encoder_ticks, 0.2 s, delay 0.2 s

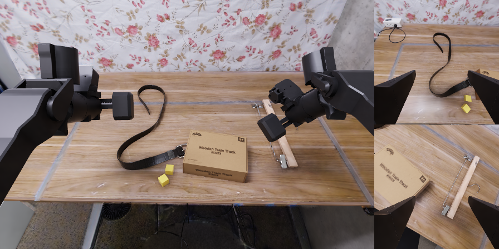R joints 0 86 80 -55 -8 -30, 368 -226 207, 49 14 -86, 49 -86 14, 86. L joints 0 70 73 -44 1 -1, 355 246 279, 75 -2 -66, 0 -100 2, 86. Camera -45 27 636, 68 1 -73, 1 -100 -1
2051,3023,2958,1427,1960,1708,86,2044,2849,2883,1549,2055,2036,86

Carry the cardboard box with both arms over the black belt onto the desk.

2057,3162,3014,1334,1895,1441,86,2045,2849,2883,1549,2055,2036,86
